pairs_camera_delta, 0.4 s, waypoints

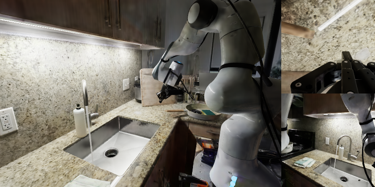R 159 63 1088, -26 77 58, -91 1 -41, 0. Camera 474, -1 -97 -25

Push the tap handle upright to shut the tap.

position x=-171 y=-7 z=-20 rotation rx=+8.7 ry=-10.7 rz=+0.0 grip=+1
